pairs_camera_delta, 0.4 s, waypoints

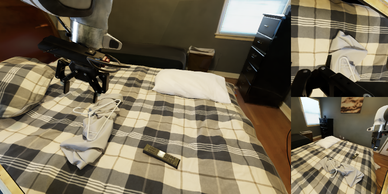R -203 3 469, -30 86 43, -95 -31 -3, 88. Camera 660, 4 -84 -53

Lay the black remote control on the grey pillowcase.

position x=+140 y=+66 z=+84 rotation rx=+6.1 ry=-21.2 rz=-18.3
